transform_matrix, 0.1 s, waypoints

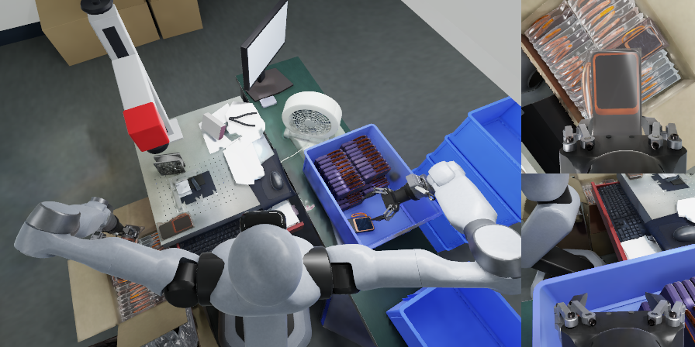R 245 -409 190, -6 66 -75, 100 9 0, 85. L 261 588 -20, 0 0 -100, 21 98 0, 67. Camera -107 8 1214, 46 -2 -89, -6 -100 -1
right matrix: -0.066 0.996 -0.058 0.245 0.746 0.088 0.660 -0.409 0.662 0.000 -0.749 0.190; gripper: 0.085
left matrix: -0.978 0.208 0.002 0.261 0.208 0.978 0.002 0.588 -0.002 0.002 -1.000 -0.020; gripper: 0.067

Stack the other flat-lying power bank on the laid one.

right matrix: -0.065 0.996 -0.060 0.245 0.746 0.088 0.661 -0.409 0.663 -0.001 -0.748 0.190; gripper: 0.086
left matrix: -0.999 0.036 0.001 0.258 0.036 0.999 0.011 0.588 -0.001 0.011 -1.000 0.004; gripper: 0.026
